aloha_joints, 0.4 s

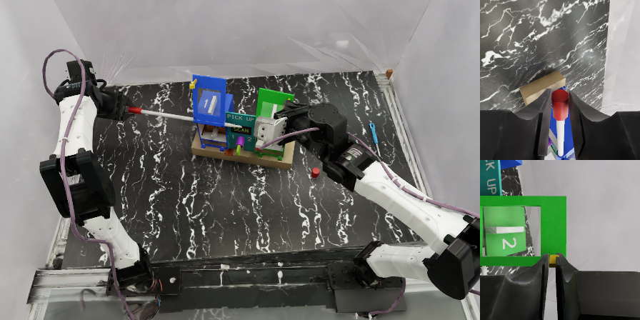R joints 38 69 59 -4 4 -72, 351 -90 326, 81 54 -24, 35 -11 93, 9. L joints 14 107 98 -49 10 -68, 463 360 199, 56 -4 -83, 81 -18 56, 18. Camera -184 18 967, 51 1 -86, -2 -100 -3
[0.246, 1.862, 1.707, -0.848, 0.174, -1.179, 0.20, 0.655, 1.208, 1.033, -0.069, 0.074, -1.262, 0.10]

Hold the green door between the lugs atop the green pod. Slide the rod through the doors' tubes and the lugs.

[0.246, 1.862, 1.707, -0.848, 0.174, -1.179, 0.05, 0.584, 1.206, 1.024, -0.040, -0.089, -1.314, 0.00]
